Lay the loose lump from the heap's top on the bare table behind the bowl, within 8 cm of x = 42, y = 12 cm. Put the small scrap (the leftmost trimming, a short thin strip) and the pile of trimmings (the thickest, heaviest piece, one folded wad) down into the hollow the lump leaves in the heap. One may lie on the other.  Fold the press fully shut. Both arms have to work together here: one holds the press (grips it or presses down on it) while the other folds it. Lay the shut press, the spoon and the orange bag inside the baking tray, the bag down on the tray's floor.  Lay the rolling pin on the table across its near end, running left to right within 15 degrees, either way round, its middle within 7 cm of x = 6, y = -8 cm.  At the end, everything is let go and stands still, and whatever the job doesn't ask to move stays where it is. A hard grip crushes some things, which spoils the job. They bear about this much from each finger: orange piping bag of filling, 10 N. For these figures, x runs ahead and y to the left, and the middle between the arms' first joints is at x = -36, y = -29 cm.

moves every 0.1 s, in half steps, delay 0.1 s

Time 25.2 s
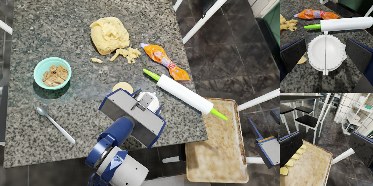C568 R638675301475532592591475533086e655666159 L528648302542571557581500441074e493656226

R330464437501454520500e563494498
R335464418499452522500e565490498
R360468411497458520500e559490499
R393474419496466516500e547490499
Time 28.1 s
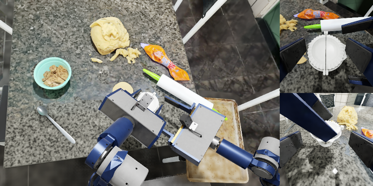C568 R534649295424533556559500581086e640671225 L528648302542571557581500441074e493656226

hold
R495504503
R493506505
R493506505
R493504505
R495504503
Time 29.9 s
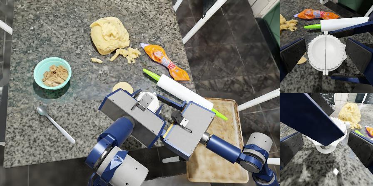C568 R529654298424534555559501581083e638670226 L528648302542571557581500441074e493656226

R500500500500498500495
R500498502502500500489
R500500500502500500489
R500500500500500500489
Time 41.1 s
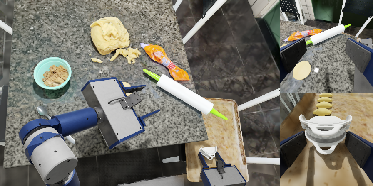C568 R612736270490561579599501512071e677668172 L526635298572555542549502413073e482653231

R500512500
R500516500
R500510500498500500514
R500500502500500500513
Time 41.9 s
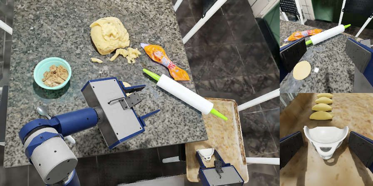C568 R612739271490561579599500512084e677669173 L526635298572555542549502413073e482653231

R500490498
R501480496
R501478494
R501478494
R501478496
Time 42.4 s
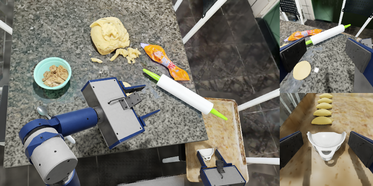C568 R612735271490560579599501511084e677668172 L526635298572555542549502413073e482653231

R501478496
R501478494
R501478494
R500488498
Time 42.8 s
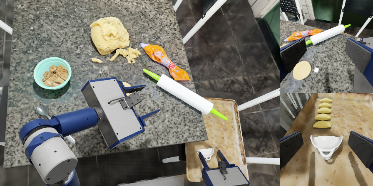C568 R612730270490560579599501511084e679668171 L526635298572555542549502413073e482653231

hold
hold
hold
R503498505500500498500e496502501
R514496524501504494500e490508511
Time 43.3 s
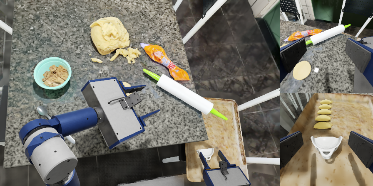C568 R612729270490560579599501511084e679668171 L526635298572555542549502413073e482653231

R529494549502508490500e484514524
R542490569502512486500e476520535
R551482587500514484500e471524546
R556474598499516482500e465526555
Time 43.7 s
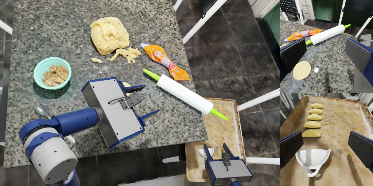C568 R619727281501561580600492505084e675670177 L526635298572555542549502413073e482653231

R561468603497518483500e460526565
R558460606494516485500e456524574
R555454602492514489500e453520582
R546448594487514492500e450514587
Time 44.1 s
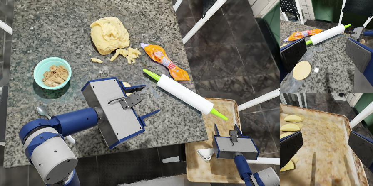C568 R632720302518562576597478494084e666675191 L526635298572555542549502413073e482653231

R532440592484510498500e447508597
R517434586485504504500e446498599
R501428575485498508500e447490597
R485420569484490510500e446482599
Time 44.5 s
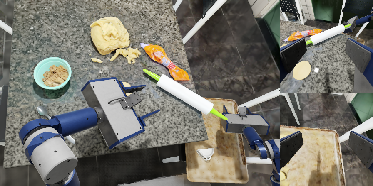C568 R639708321523571567597475493084e655676211 L526635298572555542549502413073e482653231

R470414562486484514500e449474595
R459412552489480519500e452468588
R451406543493474519500e455464580
R448402536497472518500e458460574
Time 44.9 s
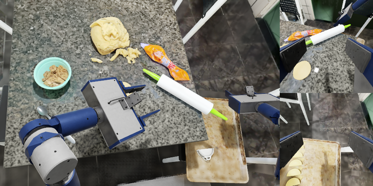C568 R632690333507579561599485508084e644671231 L526635298572555542549502413073e482653231

R447406528500470516500e462460565
R448410522504470515500e467460556
R455418515506474513500e473464544
R464432509504478511500e478468537
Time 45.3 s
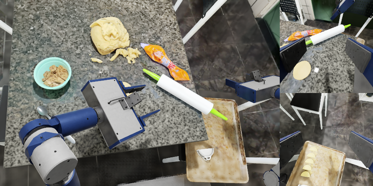C568 R621671338484579560595496530084e637663244 L526635298572555542549502413073e482653231

R473450504505484509500e486476526
R485470504503492505500e492488513
R496488501e497494508
hold
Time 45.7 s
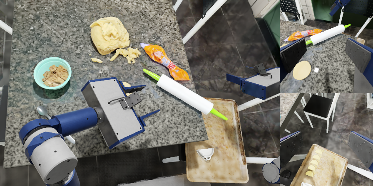C568 R616662339474576560592500540084e634658248 L526635298572555542549502413073e482653231

hold
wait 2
L499500508498496500500e502498502
L496504528492488497500e503494505
L490510553488478496500e507490509
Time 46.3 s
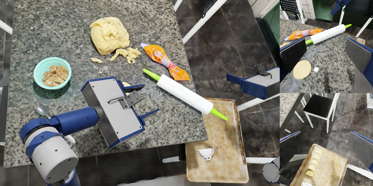C568 R616662339474576559592500540084e634658249 L525636299571556542551500414073e482652232

L484516576484468498500e512484512
L477524594480460497500e516480517
L469530607480454499500e517476519
L460536611481450503500e519472519
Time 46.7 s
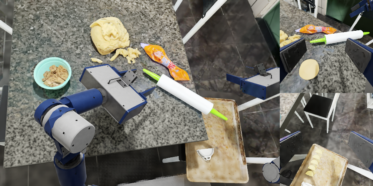C568 R616662339474576559592500540084e634658249 L521640317560560552572488431073e485649234

L451538610485448506500e521470519
L445538607489448508500e523468520
L442534600492448515500e523466520
L441524592499452518500e524466518
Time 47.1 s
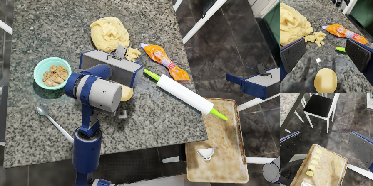C568 R616662339474576559592500540084e634658249 L510649341533569564593486467073e490643238

L445514581505458521500e524468516
L450504571507464523500e522466516
L462494561508472524500e522466514
L472482552513478522500e521472509
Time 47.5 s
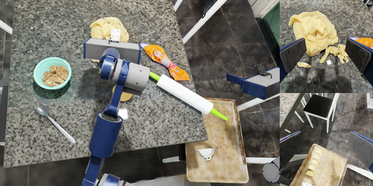C568 R616662339474576559592500540084e634658249 L498652358501570572600501497073e494636242

L481478544513484520500e517476507
L489478535511490518500e513480506
L494482523510494514500e510486504
L498488514505496507500e506492503
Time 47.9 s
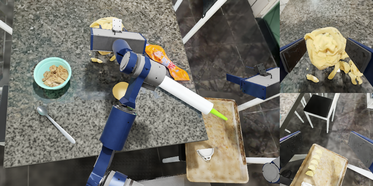C568 R616662339474576559592500540084e634658249 L495648367484562577598515509073e498631243

L501496506e502494502
hold
hold
hold
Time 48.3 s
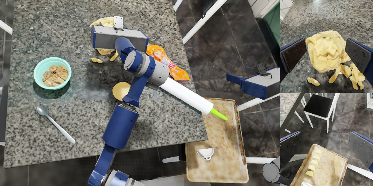C568 R616662339474576559592500540084e634658249 L495647368481561577598517510073e498630244

hold
L499508504
L499518506
L499520508
L500520510502498500500
L499520508
